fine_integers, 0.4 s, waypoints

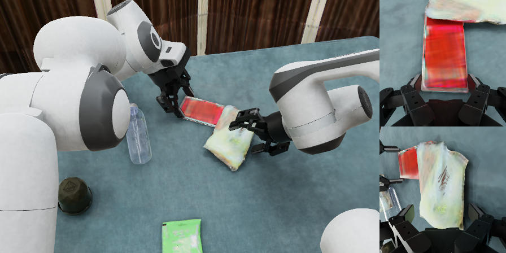R 493 -197 44, 36 59 -72, -37 -62 -69, 85. L 651 -72 21, -22 -44 -87, -87 48 -2, 70. Camera -99 39 887, 61 -10 -79, -16 -99 0
49322,-19679,4406,-23070,6364,-2654,8493,65085,-7189,2145,13568,-23175,3796,7001

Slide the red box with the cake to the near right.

49321,-19674,4403,-23068,6365,-2652,8494,66361,-2293,3035,13862,-24068,3044,5100
